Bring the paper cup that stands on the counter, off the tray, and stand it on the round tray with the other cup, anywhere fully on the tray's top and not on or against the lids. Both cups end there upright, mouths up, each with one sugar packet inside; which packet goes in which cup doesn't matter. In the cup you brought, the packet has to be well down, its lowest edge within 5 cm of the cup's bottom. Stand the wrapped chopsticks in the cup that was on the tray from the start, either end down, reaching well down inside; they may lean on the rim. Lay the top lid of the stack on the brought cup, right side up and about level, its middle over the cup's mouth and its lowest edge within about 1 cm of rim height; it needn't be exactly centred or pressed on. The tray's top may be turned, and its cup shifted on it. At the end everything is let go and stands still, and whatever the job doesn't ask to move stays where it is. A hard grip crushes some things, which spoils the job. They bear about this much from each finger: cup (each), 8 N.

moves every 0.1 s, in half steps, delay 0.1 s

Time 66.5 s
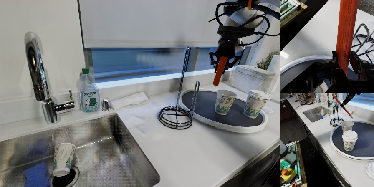C525 R592534398461566436413496550025e633483328

R577394454451520524490
R569442472459516517490
R552482486468510513490
R526510493476506507490
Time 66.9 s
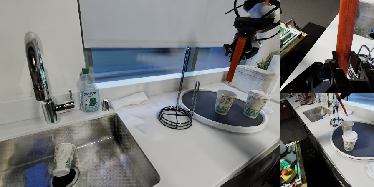C525 R603522394446547430419496559025e641484329

R506518494478502503490
R500512492482500503490
R502504490484500500490
R508498490486500500490
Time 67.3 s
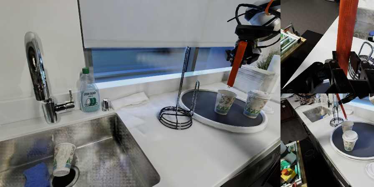C525 R605527395443540429421496561025e643487332

R512494490486500500490
R512494490486500500490
R510494490488500500490
R508490490488500500490
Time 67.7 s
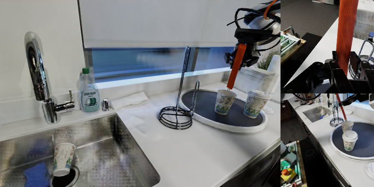C525 R605529395442537428422497562024e644489333

R506486490490500500490
R504482488490498498490
R504480488492498498490
R504480488492498498490
